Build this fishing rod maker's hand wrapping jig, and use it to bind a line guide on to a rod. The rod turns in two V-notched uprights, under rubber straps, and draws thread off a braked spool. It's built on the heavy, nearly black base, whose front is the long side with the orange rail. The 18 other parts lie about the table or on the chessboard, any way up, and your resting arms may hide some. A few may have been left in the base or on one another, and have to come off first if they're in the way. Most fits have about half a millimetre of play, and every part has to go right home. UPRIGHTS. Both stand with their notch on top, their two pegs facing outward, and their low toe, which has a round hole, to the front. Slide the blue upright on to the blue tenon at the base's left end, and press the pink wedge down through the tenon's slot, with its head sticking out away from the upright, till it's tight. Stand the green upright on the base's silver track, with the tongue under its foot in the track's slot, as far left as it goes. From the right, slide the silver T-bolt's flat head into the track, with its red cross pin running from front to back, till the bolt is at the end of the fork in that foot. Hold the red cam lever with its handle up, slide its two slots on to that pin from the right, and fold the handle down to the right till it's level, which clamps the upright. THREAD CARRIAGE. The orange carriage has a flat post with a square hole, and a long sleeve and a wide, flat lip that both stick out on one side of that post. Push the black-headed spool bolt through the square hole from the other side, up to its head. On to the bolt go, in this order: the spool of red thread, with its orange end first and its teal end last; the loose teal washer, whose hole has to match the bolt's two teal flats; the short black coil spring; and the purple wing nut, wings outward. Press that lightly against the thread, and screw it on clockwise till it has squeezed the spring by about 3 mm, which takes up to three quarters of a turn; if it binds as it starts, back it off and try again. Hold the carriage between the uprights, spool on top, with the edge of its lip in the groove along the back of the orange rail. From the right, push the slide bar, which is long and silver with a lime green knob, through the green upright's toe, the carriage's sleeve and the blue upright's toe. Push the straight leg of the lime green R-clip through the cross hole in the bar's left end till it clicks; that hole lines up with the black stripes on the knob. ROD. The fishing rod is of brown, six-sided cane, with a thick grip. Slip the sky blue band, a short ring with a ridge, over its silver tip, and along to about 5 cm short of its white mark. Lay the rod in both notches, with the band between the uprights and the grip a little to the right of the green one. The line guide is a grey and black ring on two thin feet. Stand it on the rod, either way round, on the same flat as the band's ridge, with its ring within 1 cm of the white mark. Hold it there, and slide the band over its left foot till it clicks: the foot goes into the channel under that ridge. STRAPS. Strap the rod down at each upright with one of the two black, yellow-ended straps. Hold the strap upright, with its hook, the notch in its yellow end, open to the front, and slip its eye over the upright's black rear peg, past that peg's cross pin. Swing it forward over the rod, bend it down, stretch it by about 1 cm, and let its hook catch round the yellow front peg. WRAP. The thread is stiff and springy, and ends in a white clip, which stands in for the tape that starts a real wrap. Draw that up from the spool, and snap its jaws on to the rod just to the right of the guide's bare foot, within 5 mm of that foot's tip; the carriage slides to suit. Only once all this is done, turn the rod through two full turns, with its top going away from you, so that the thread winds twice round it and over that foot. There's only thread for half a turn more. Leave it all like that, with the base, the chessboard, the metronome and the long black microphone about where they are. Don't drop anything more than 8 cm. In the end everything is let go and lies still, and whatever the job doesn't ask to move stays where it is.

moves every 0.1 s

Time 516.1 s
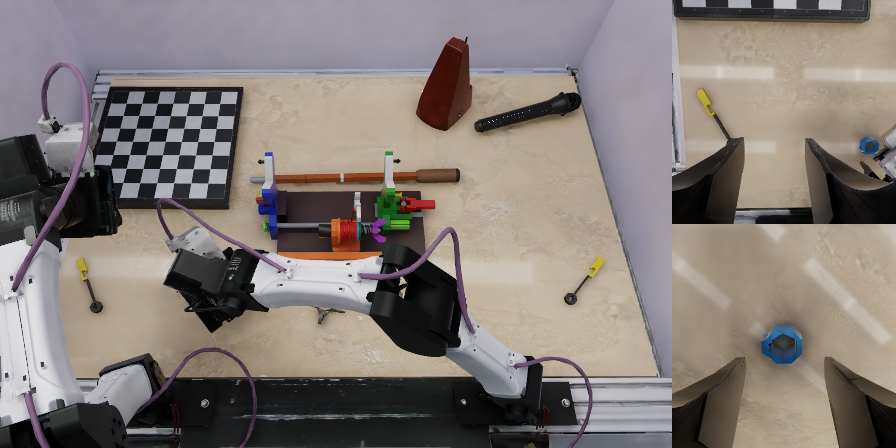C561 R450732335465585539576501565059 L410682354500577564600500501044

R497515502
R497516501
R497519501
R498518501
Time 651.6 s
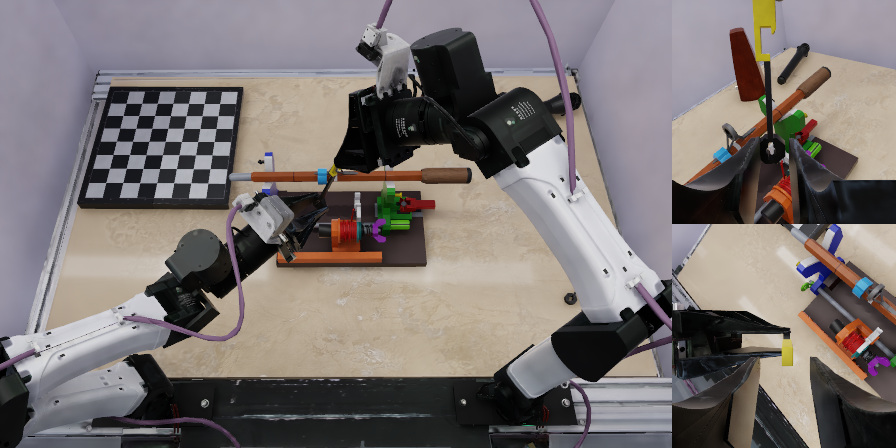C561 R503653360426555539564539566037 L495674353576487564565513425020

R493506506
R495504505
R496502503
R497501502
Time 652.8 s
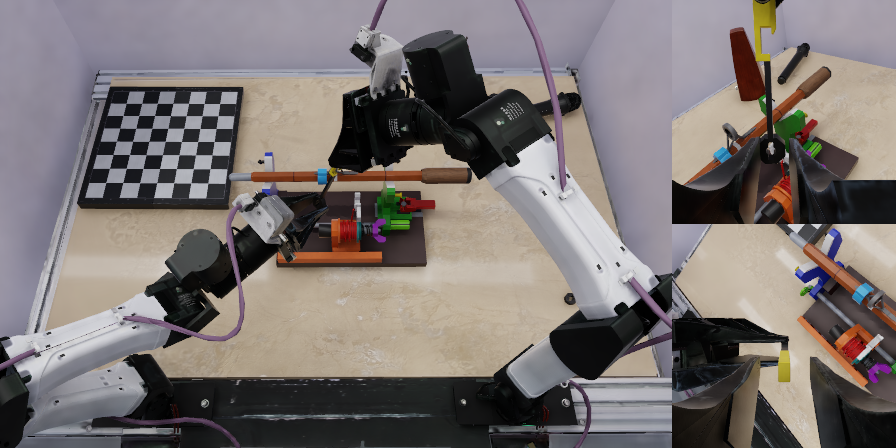C561 R501654362426554540564539566031 L495674353576487564565513425020

R500499499501500500462
R501499499501500500476
R501499499500500500494
R501499499500500500494
R501499499500500500494
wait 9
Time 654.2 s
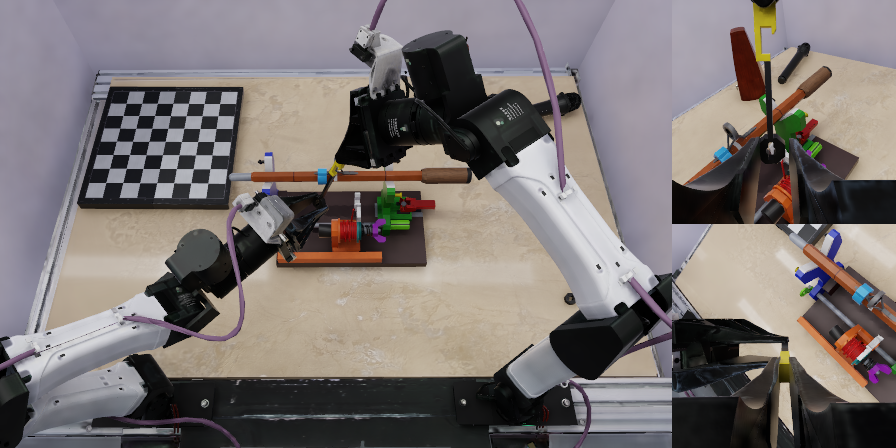C561 R501654362426554540564539565007 L495674353576487564565513426020

L500500500500500500514
L500500500500500500514
L500500500500500500512
hold
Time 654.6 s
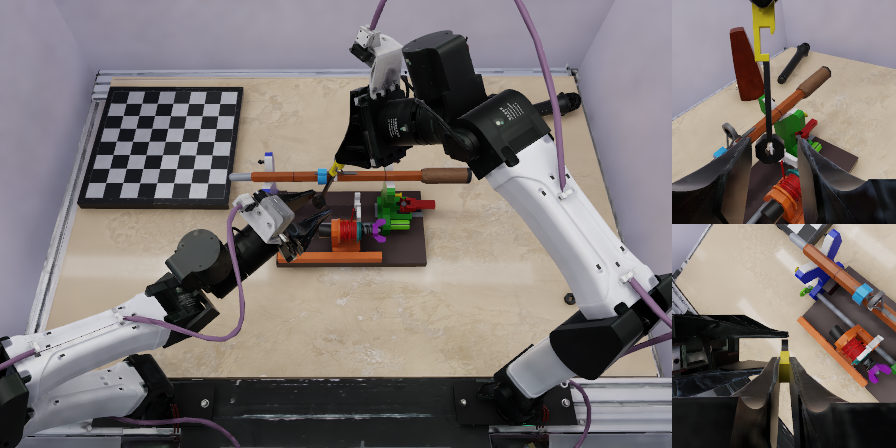C561 R501654362426554540565539565007 L495674353576487564565513425033

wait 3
L495498497
L491496494
L487493490
L484492488
L485497489
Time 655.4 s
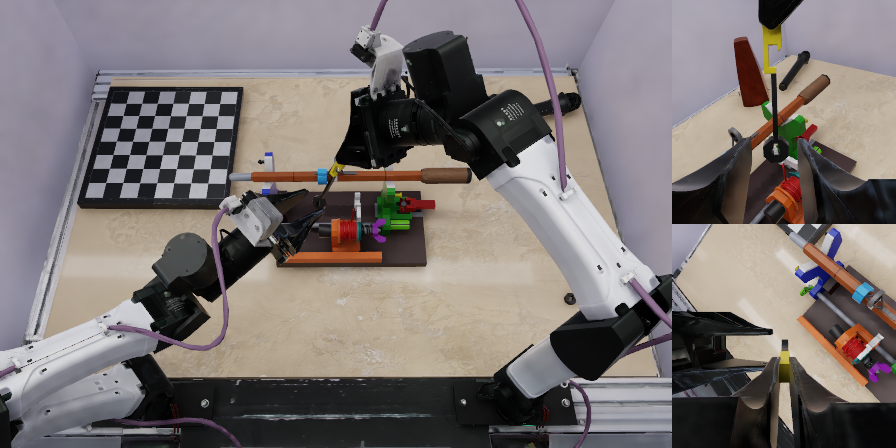C561 R501654361426555540565539565007 L492669350575483564566513426033

L489504492497500503500
L491510495496500504500
L492512496496500504500
L492508495497500503500
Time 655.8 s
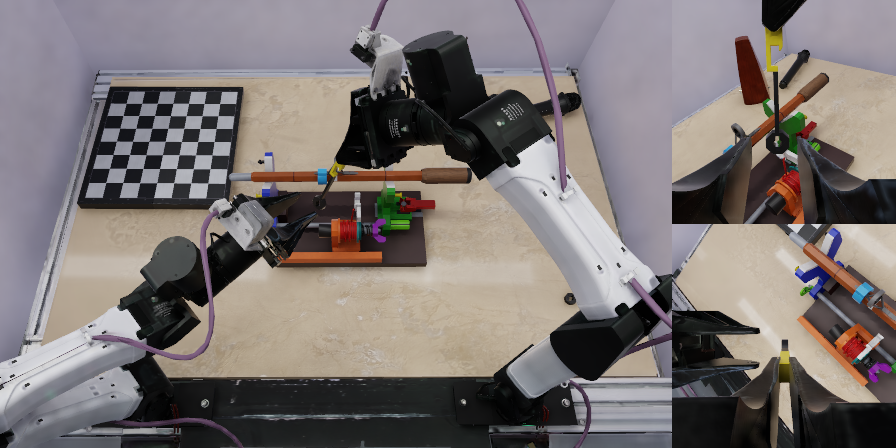C561 R501654361426555540565539565007 L489668348575485564566513426033

L492505493
L492504493
L493506495
L496508497
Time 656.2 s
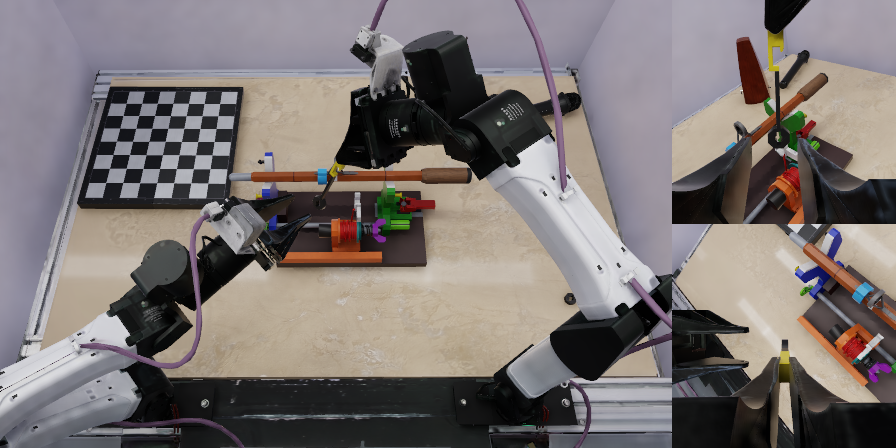C561 R501654361426555540565539565007 L487667347575485564566513426033

L498509499498500502500
L499509500
L499508500
L498508500
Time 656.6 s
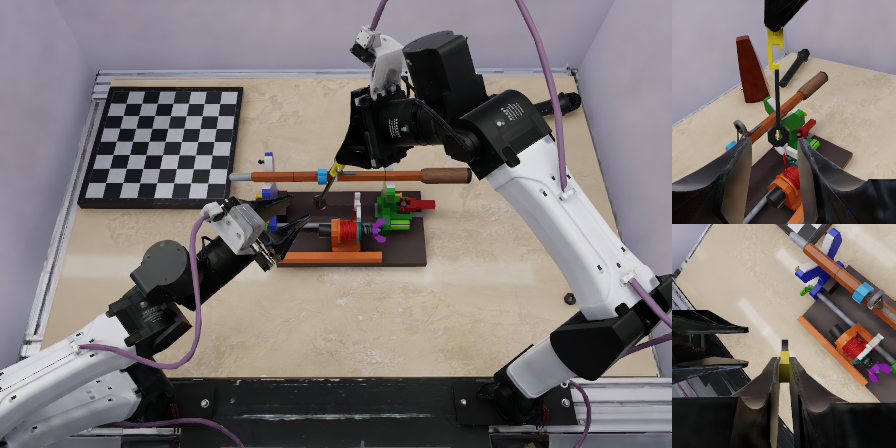C561 R501654361426555540565539565007 L487667347576485564565513426033

L499508499
L499507499
L499505500
L499503500
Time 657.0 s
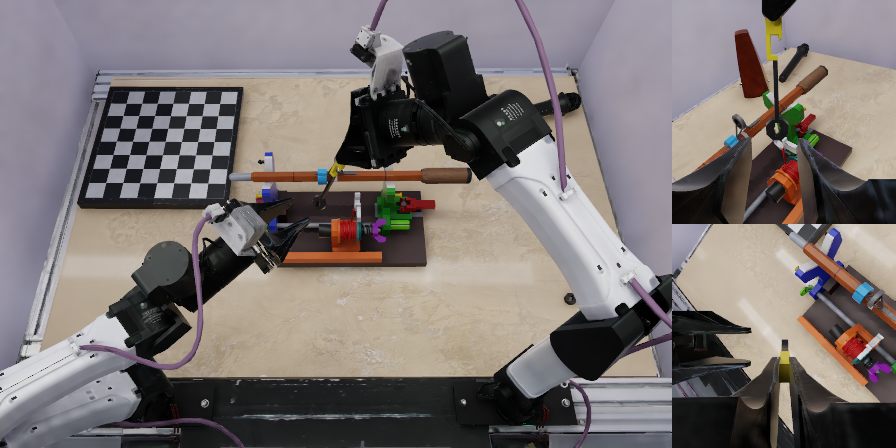C561 R501654361426555540565539565007 L487669347576487564565513425033

hold
hold
hold
hold
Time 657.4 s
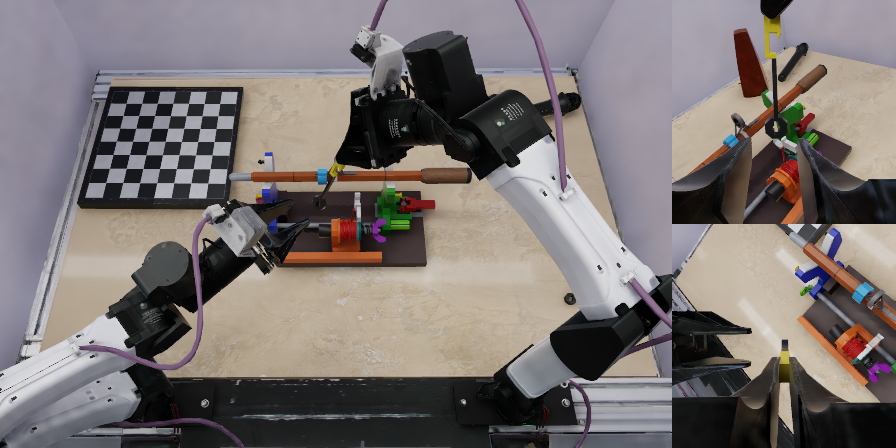C561 R501654361426555540565539565007 L487669346576487564565513425033

hold
R505493511500506498494 L511498507497504503540
R511486523500511495494 L522497514494508507540
R517487535500517491494 L533496522491513510540
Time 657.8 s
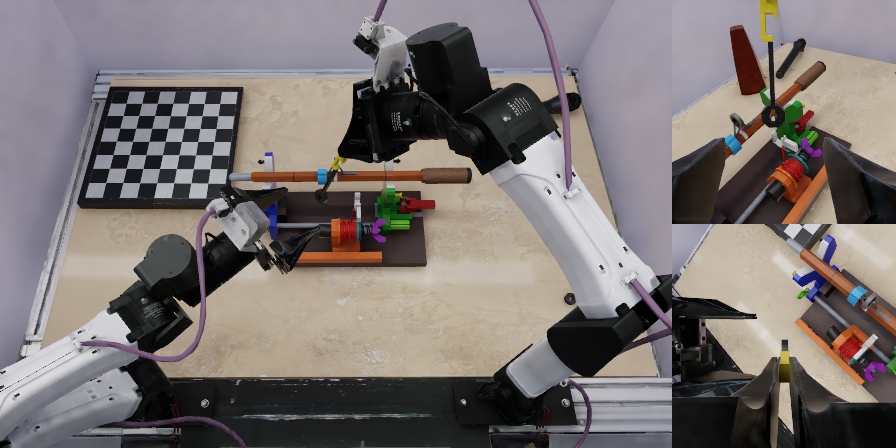C561 R502649363428553544567538564007 L489669349578492562562514423074

R521499544498522488494 L541493526489517510515
R521516536495519488494 L532494516491515507510
R525527534493520486494 L530497512489516506500
R529527535494521486494 L529493512489516504500
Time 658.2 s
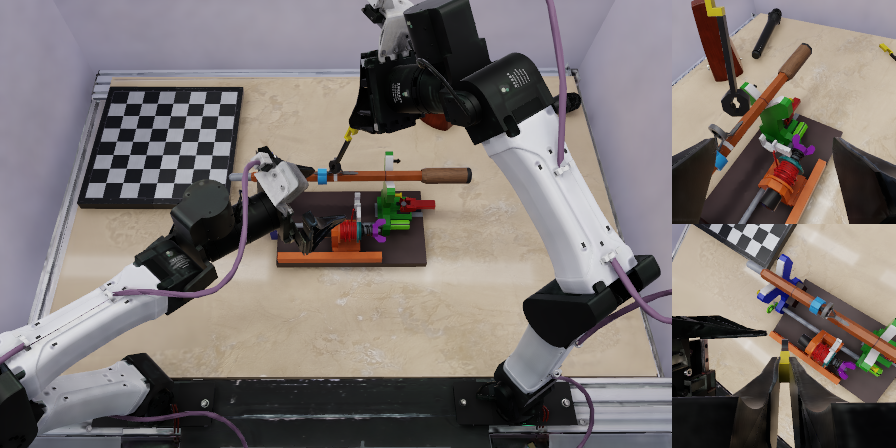C561 R507649373442560555580531551007 L499672357585508552551510414085

R526519532497519489494 L526491514490514503500
R529521534498519489494 L524499517488514503500
R531525534498519489494 L521504514487514503500
R530525533498519489494 L521501515487514502500
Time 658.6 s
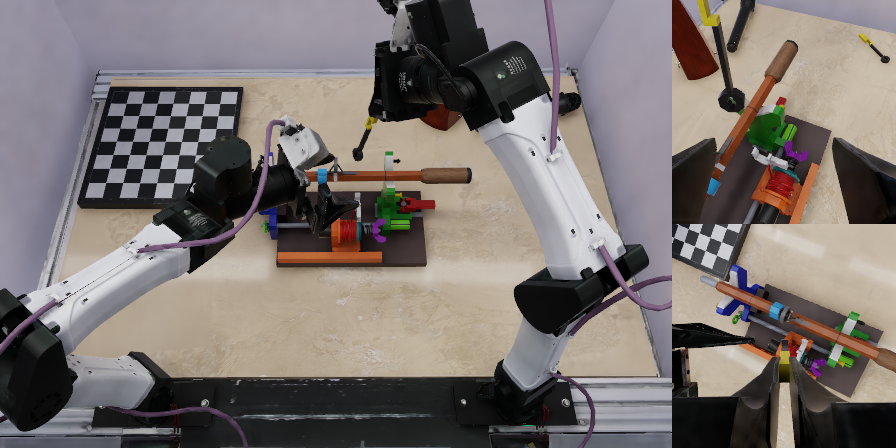C561 R514652380455564562589525539007 L504673363590516542542503409085

R531530535499519488494 L519502517487514502500
R532534534499520488494 L517503516486514501500
R533536533499519488494 L515503516486514501500
R531542532499519488494 L513505516485513500500
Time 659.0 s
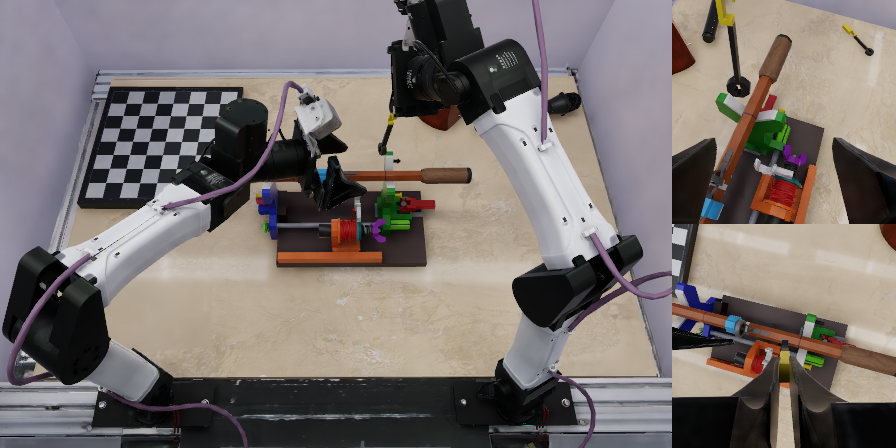C561 R524660388475569568597515522007 L509676371593524528531491405085

R529544530501519489494 L511506515484513500500
R526548528502519489494 L510507515484513499500
R520534521503515492494 L507503508488511499500
R515527517505514494494 L505506511486512498500
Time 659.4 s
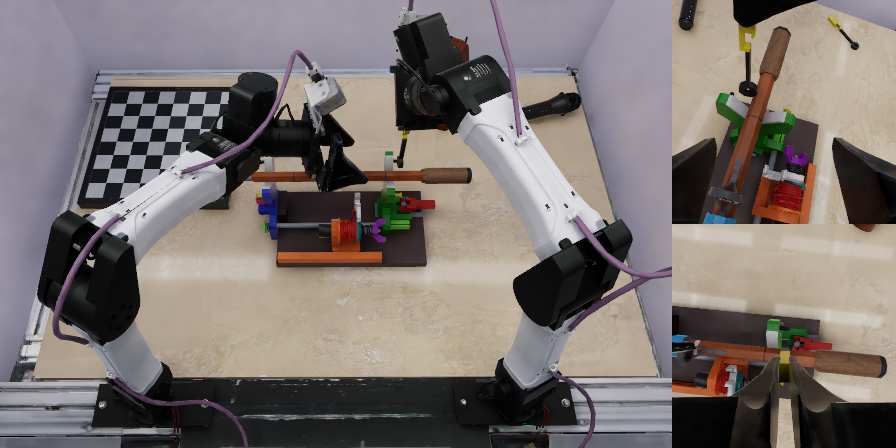C561 R530675393491574567600504508007 L510681378595528516522478405085

R511524514507512495494 L504507513483513497500
R509524510506511496494 L504503514486511497500
R507516507505508497494 L500509515484511497500
R503502507506505499494 L498509509483511497500
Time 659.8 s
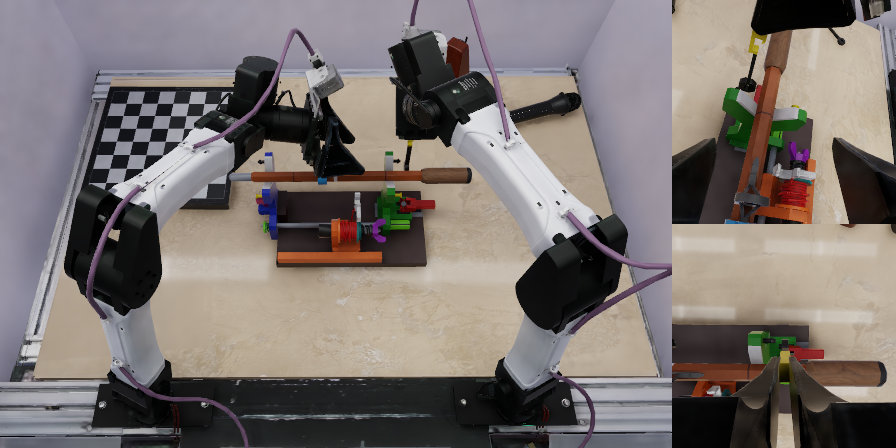C561 R533682395500573568600500501007 L510684384596527506516467407085

R502495506506504500494 L499504509484511495500
R502496503504503499494 L499503506487509496500
R503498501503503499494 L498503502488508496500
R503500500502502499494 L499499500490508496500
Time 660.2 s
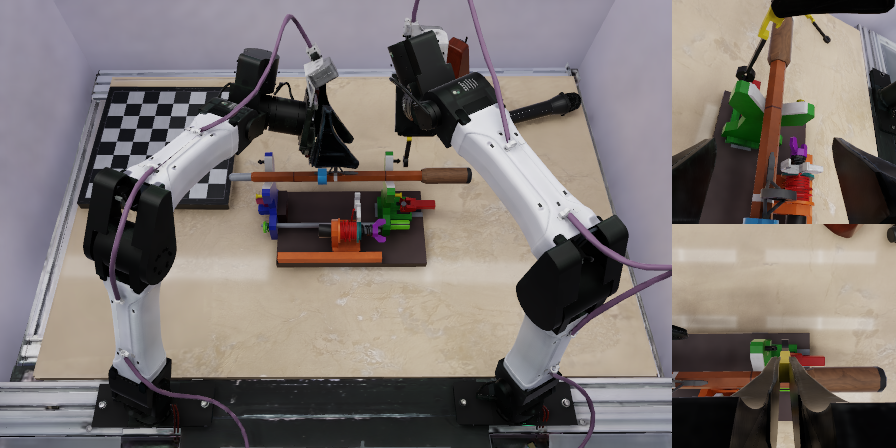C561 R533681396500570571600500499007 L509688389597524496508455411085

R502500500 L499497501491507496500
L498498503492506496500
L498499503492506497500
L498499503492506497500
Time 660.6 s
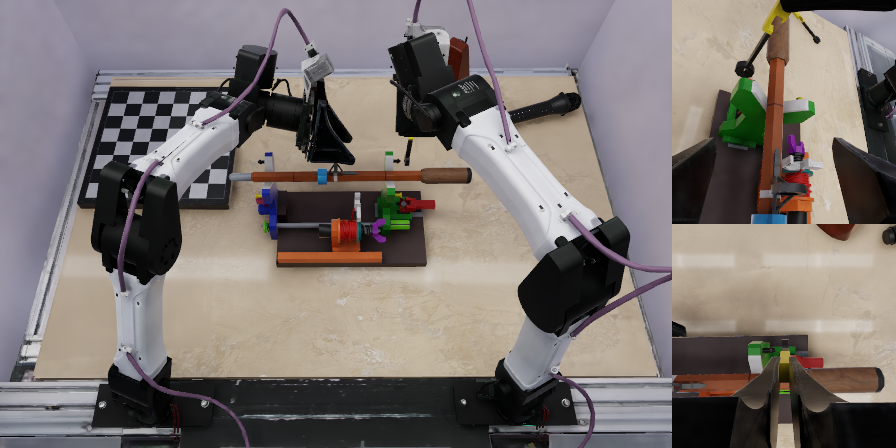C561 R533681397502569572600500498007 L508689390597522492504450413085

L499499503492506497500
L499499500493505497500
L500498498495504498500
L501496497497503498500
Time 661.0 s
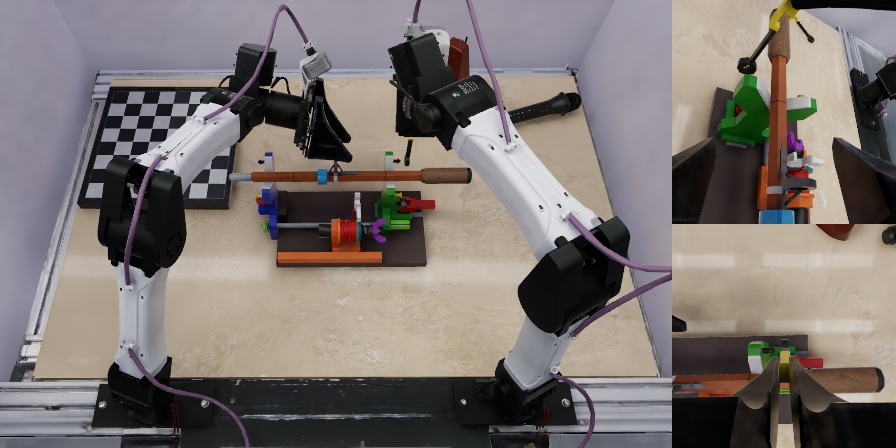C561 R533681397502569572600500498007 L507690392597520489501446416085

L502494497498503498500
L502494497498503498500
L502494497498503498500
L502495498498502499500
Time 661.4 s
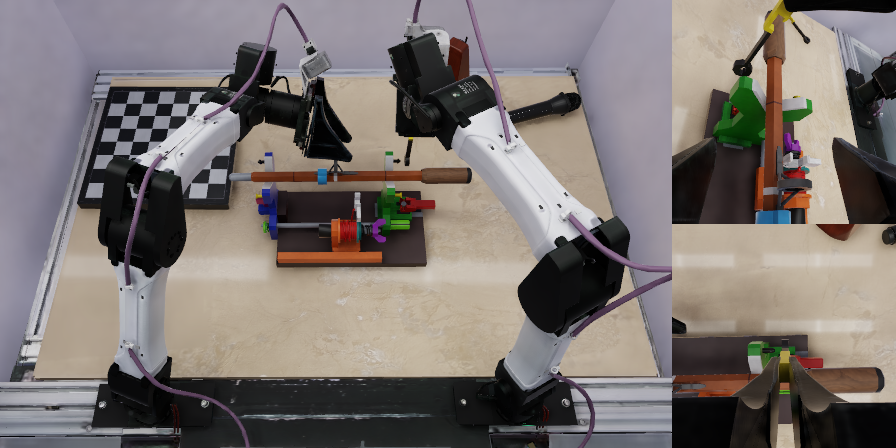C561 R533681397502569572600500498007 L507689392597519487499446416085

L502497499
L501500499
L501502499
L500502499
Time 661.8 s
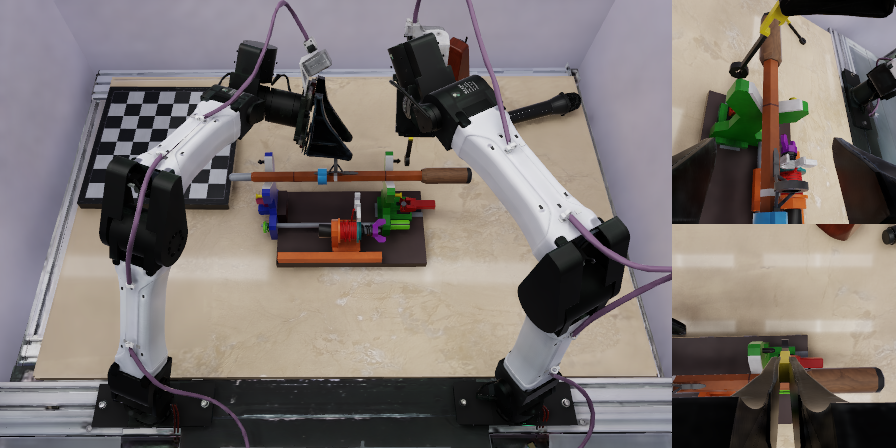C561 R533681397502569572600500498007 L507688392597518486499444417085

hold
hold
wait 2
R496500499
R491500498
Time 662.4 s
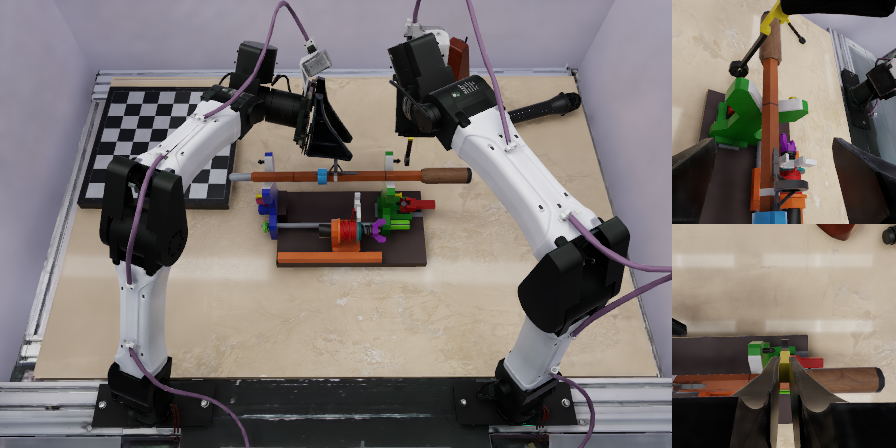C561 R533681396502569572600500498007 L507688391597518486499444417085

R491500499
R494501501
R498500503
R498499503
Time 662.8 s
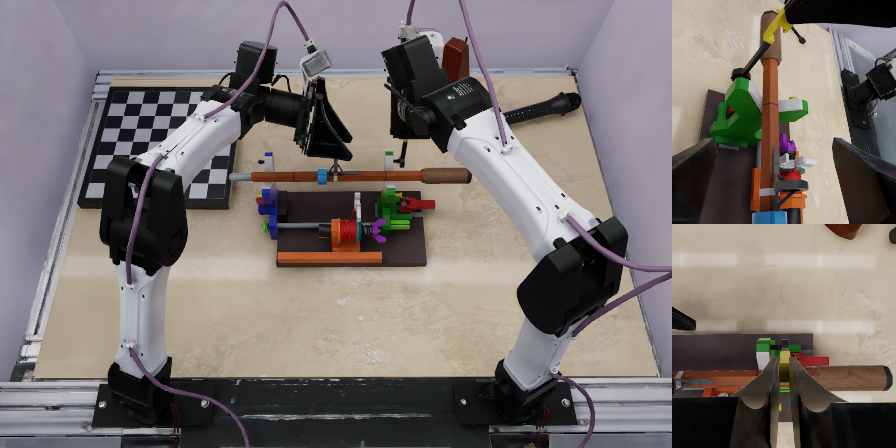C561 R531681396501569572600500499007 L507688391597518486499444417085

R498499502
R497499501
R497500502
R496501502
R496501503
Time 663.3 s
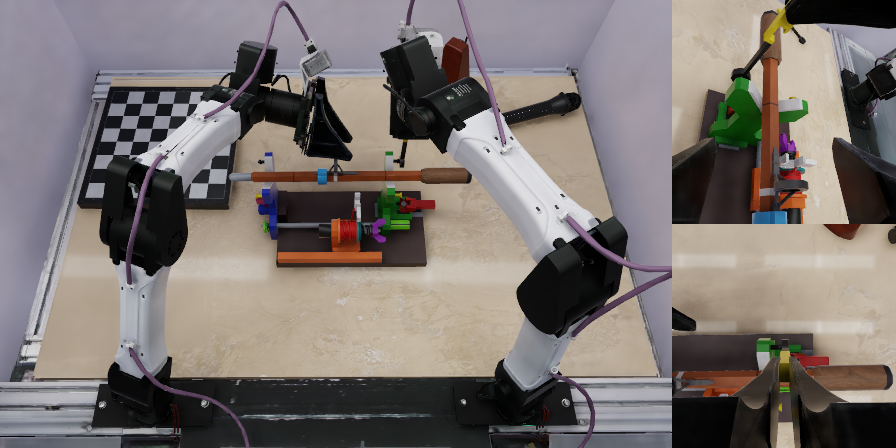C561 R531681396501569572600500498007 L507688391597518486499444417085

R495501504
R495500504
R494499503
R494500503
R493500502
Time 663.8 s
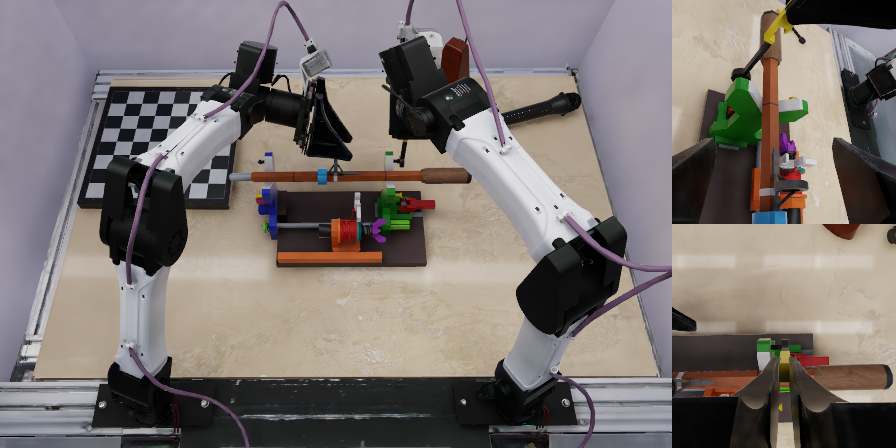C561 R531681396502569573600499498007 L507688391597518486499444417085

R494500503
R495500504
R495500504
R495500504
R495500504
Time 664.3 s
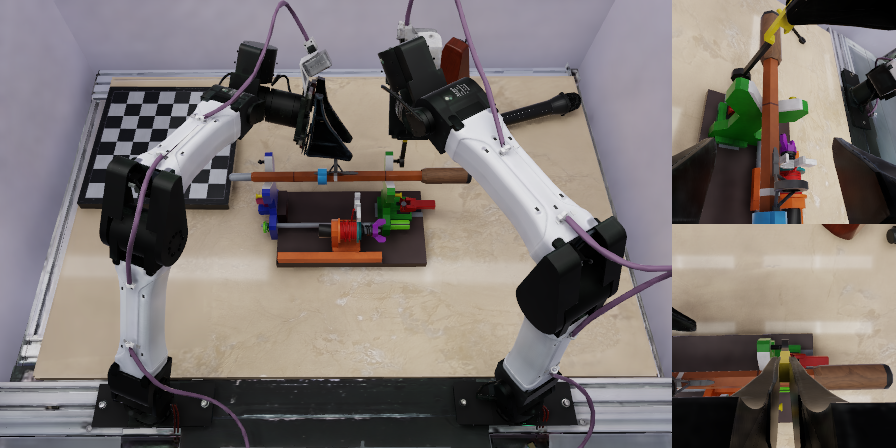C561 R530681396502569573600499498007 L507688391597518486499444417085

R495500504
R495500503
R496500502
R496501502
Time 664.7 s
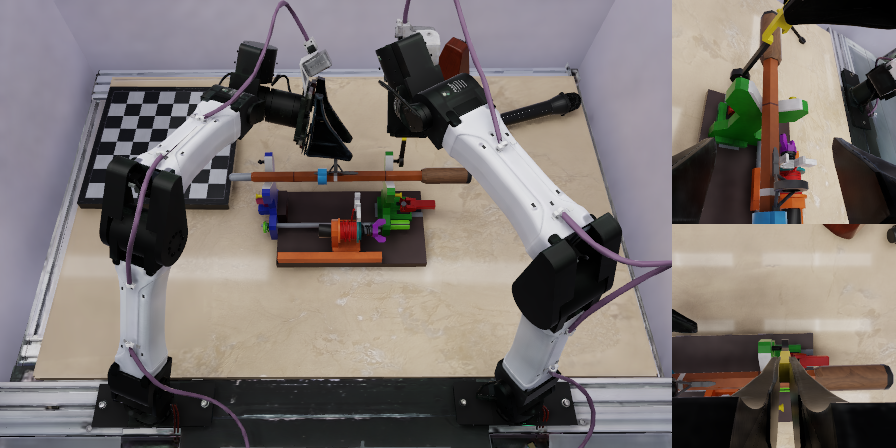C561 R530681396503570572600499498007 L507688391597518486499444417085

R497501501
R497500501
hold
hold
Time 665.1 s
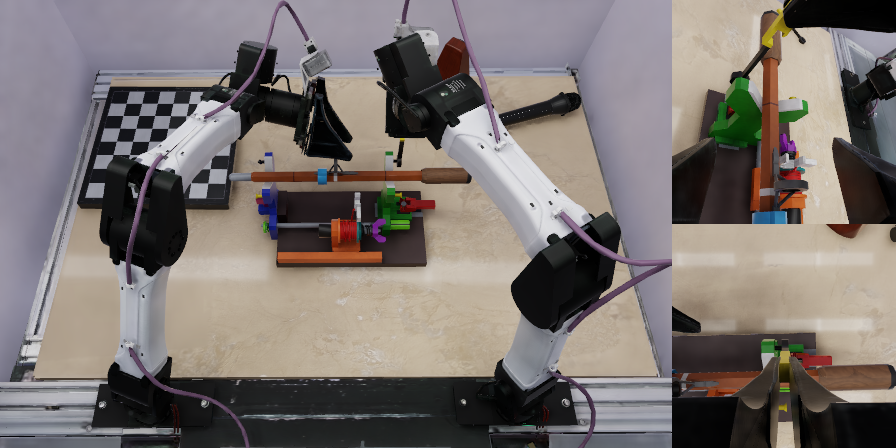C561 R529681396502570572600499497007 L507688391597518486499444417085

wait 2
R498500500500499500494
R496500499499498500494
R496501500499499500494
R495501500499500499494
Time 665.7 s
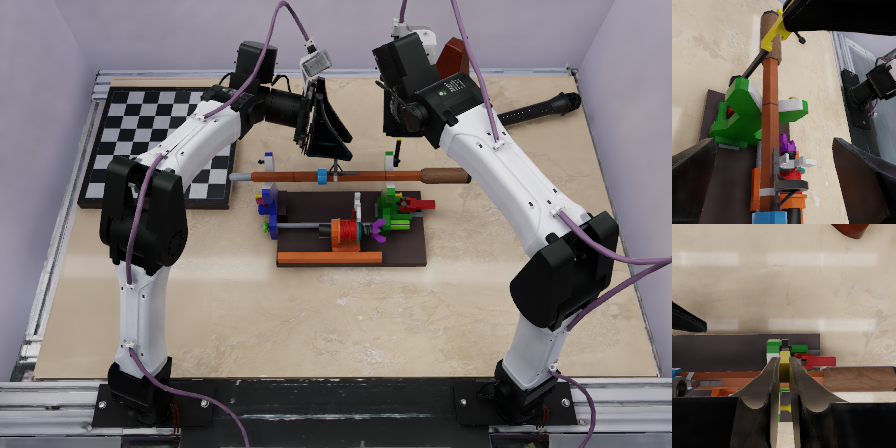C561 R528681396500570572600501499007 L507688391597518486499444417085

R497501500
R498500499500501500494
R497500499
R496500498
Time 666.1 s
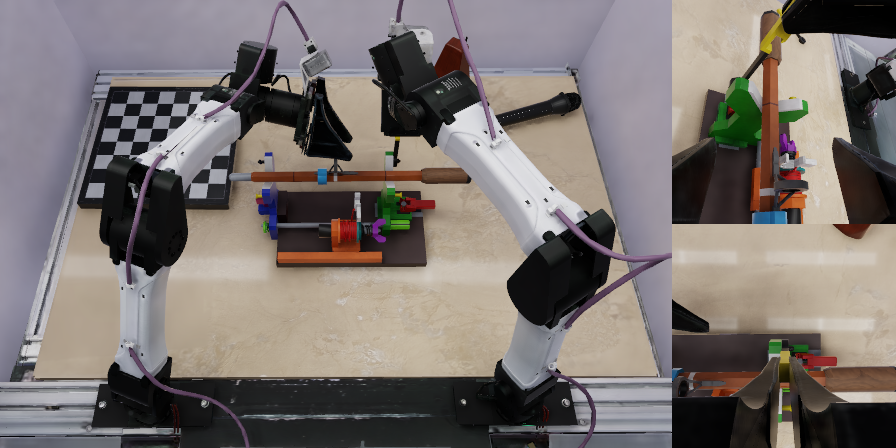C561 R527681396501570571600500499007 L507688391597518486499444417085

R497500498
R497500499
R497500499
R497500499
R497500499
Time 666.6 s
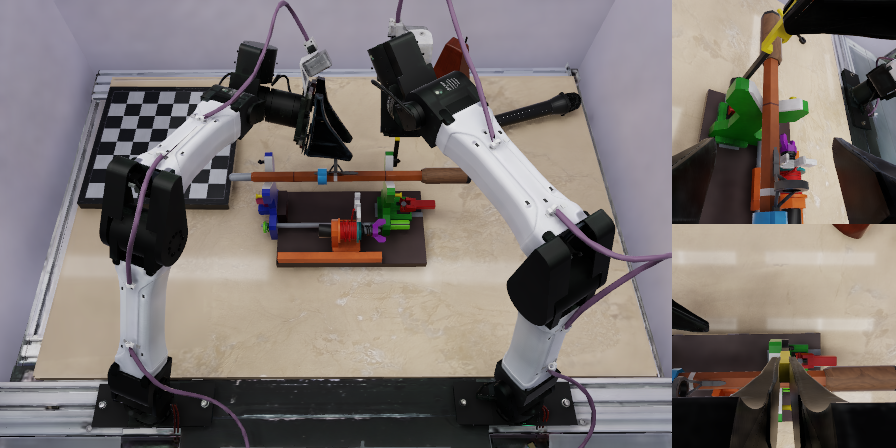C561 R527681396501570571600500498007 L507688392597518486499444417086

R497500499
R497500500
R497500500
R497500500
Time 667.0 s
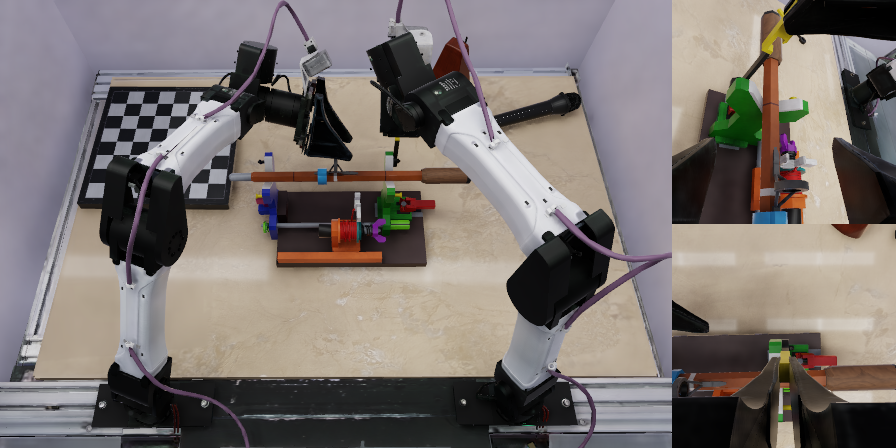C561 R527681396502570572600499497007 L507688392597518486499444417086

R498501500
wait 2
R500500501
R502501501
R502501501500499501508
R502501501
R502501501
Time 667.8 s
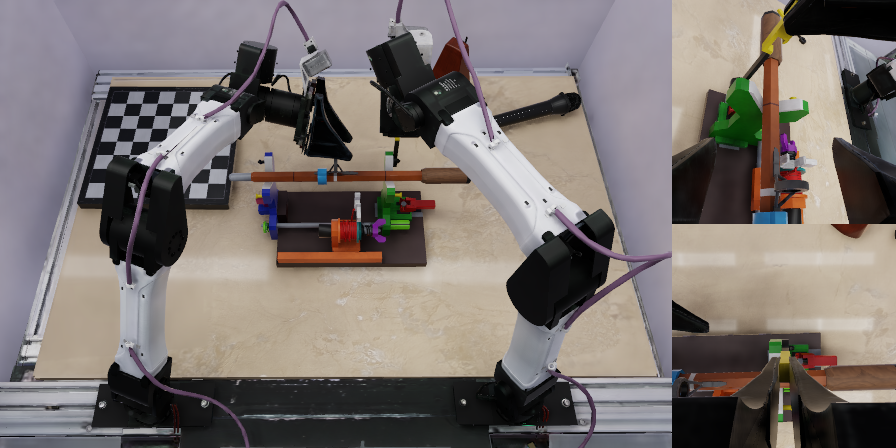C561 R527681396502570572600500497007 L507688392597518486499444417086

R502501501
R502501501
R501502489
R501502477
R501506465
R501511456
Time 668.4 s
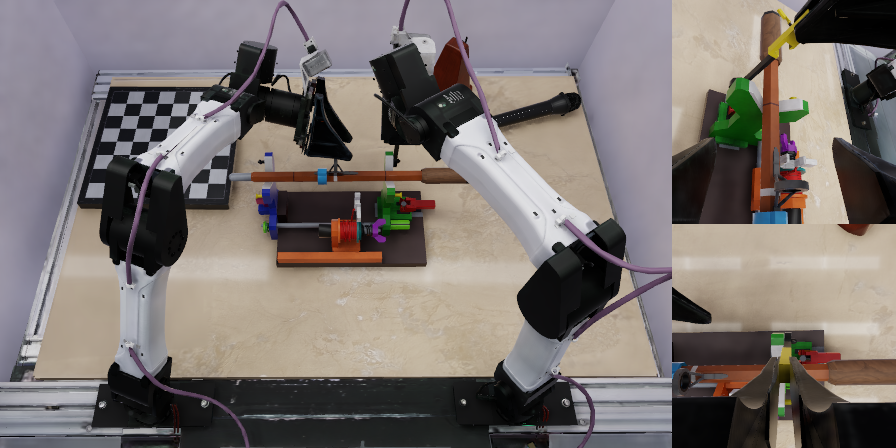C561 R527681394500568573600502498008 L507688392597518486499444417086

R502517454497500498500
R504522455496501498500
R505528459496501498500
R505532462496501497500
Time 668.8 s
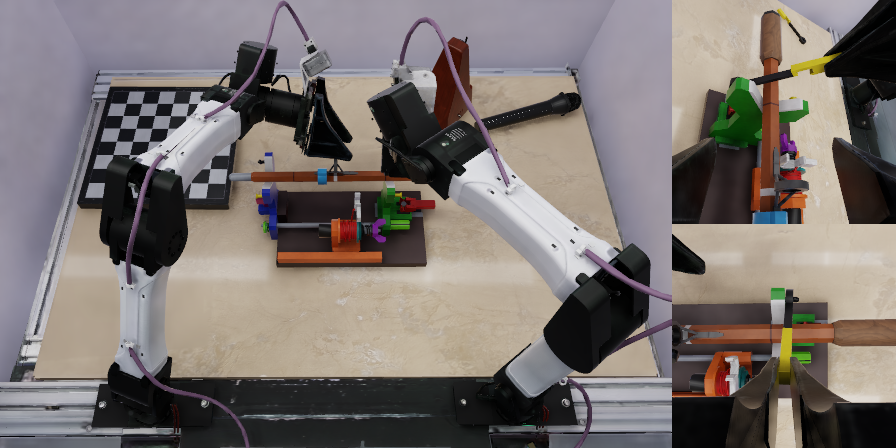C561 R527686380499568573600503499008 L507689392597518486499444417086

R505525473496501497500
R506524479497501497500
R507522484498502497500
R508523484499501496500
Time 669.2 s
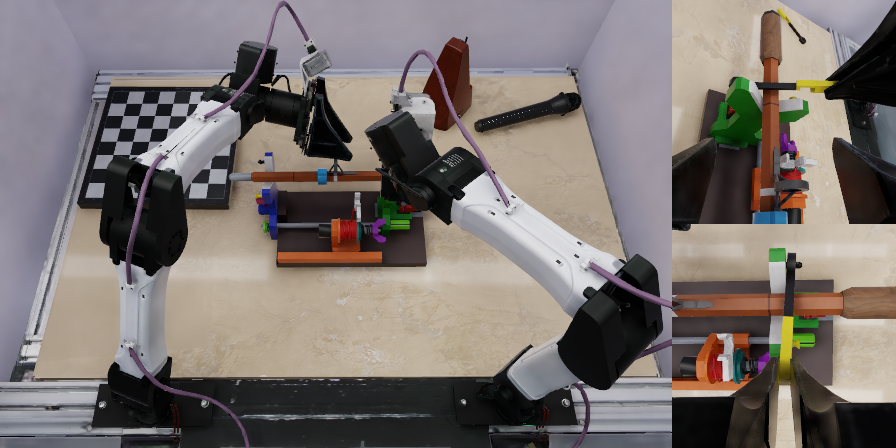C561 R526693374498570572600504499008 L507689392597518486499444417086

R507522487501501496500
R507519490503501496500
R507516492503501496500
R507514493503501496500
